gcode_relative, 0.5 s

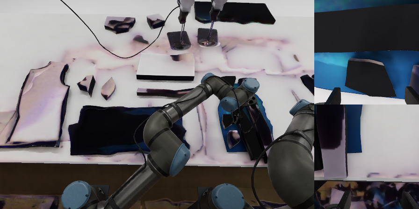R 238 -751 181, 0 0 -100, 0 -100 0, 73. L 463 -448 78, 0 -2 -100, -98 -21 0, 88. Camera -122 -23 1083, 55 1 -83, 2 -100 0

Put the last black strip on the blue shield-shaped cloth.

T1 G91 G1 X0.0 Y0.0 Z0.0 A0.0 B0.0 C0.0 S73.2
T2 G91 G1 X-42.7 Y70.7 Z76.6
